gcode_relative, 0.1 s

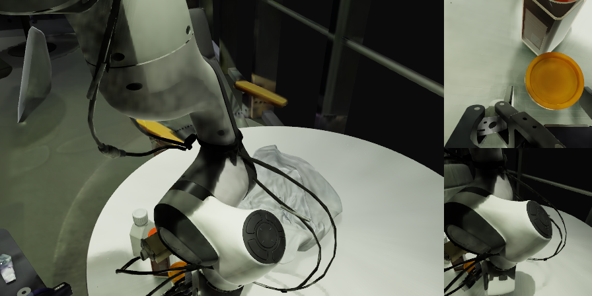R 404 24 18, 0 56 -83, 100 0 0, 72. Camera 134 -377 648, 58 62 -53, 73 -68 0

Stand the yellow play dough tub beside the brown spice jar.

G91 G1 X-2.5 Y-1.2 Z2.5 A0.0 B0.0 C0.0 S72.4
